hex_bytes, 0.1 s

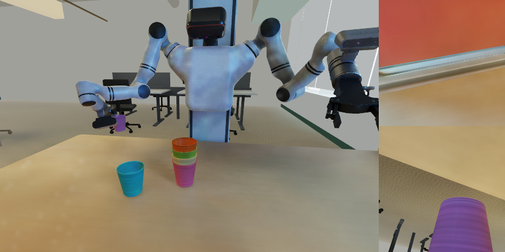R -426 220 953, -14 46 88, -95 19 -25, 2. L 345 92 356, -34 55 -77, -91 3 42, 64. Camera 341, 0 28 96, 100 0 0

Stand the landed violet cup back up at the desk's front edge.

7E77CA80682A7D185EFFF800800800800800800000
